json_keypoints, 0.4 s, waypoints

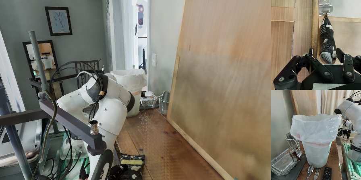R 189 -342 12, 87 49 -2, 2 1 100, 64. Camera 77 -878 635, 26 89 -37, 96 -28 0
{"arm": {"points": [84.8, -401.4, 14.3, 188.6, -342.7, -30.1, 189.9, -341.9, 54.2]}}

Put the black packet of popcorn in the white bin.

{"arm": {"points": [85.5, -401.7, 14.0, 189.0, -342.7, -30.7, 190.9, -342.6, 53.7]}}
